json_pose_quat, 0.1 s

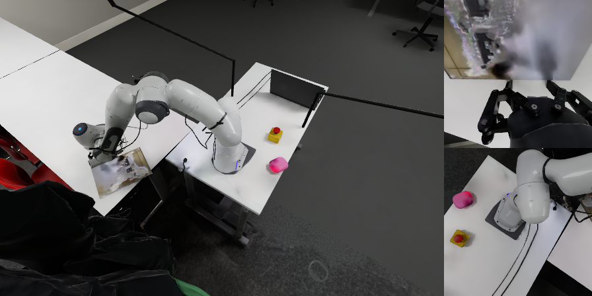R 608 345 -19, 18 -9 -98, 44 90 0, 88. Camera -336 568 1052, 32 -50 -81, -84 -54 0
{"arm": {"position": [0.608, 0.345, -0.019], "rotation": [0.101, 0.223, 0.969, -0.024], "gripper": 0.088}}

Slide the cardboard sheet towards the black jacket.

{"arm": {"position": [0.605, 0.349, -0.019], "rotation": [0.102, 0.213, 0.971, -0.023]}}
